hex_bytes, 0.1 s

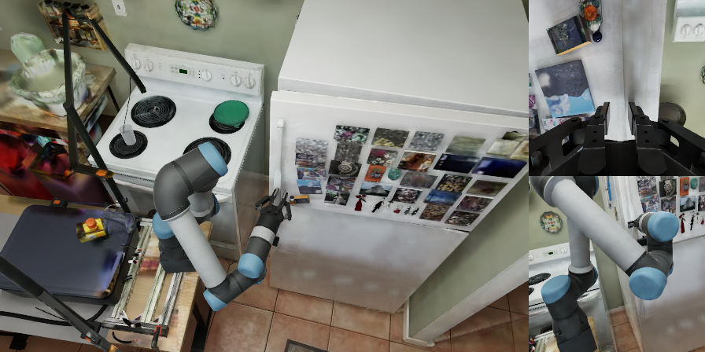R 58 1095 703, 35 0 94, -94 -1 35, 22. Camera 1481, 0 81 58, 100 0 0

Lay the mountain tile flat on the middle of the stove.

7FF80C8337F37FD7F3BCA
